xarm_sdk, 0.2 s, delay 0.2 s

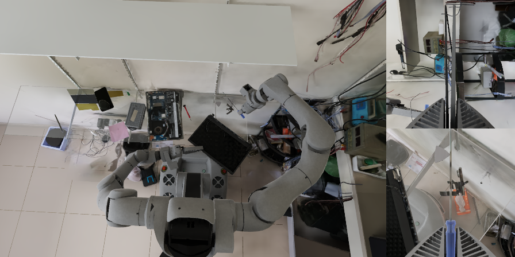R 543 -256 108, 8 18 -98, 60 -79 -10, 13. L 341 -33 10, 22 -98 0, 0 0 -100, 15. Camera 35 -5 1269, 32 2 -95, 5 -100 0
right.set_servo_cartesian([542.7, -256.4, 107.8, -174.4, -9.7, 36.1])
right.set_gripper_position(92)
left.set_servo_cartesian([341.0, -33.0, 10.2, -89.8, 0.0, -167.3])
left.set_gripper_position(103)

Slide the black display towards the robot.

right.set_servo_cartesian([540.2, -254.3, 127.6, -173.7, -9.6, 30.7])
right.set_gripper_position(0)
left.set_servo_cartesian([317.3, -43.7, 9.5, -90.0, -0.1, -151.8])
left.set_gripper_position(0)
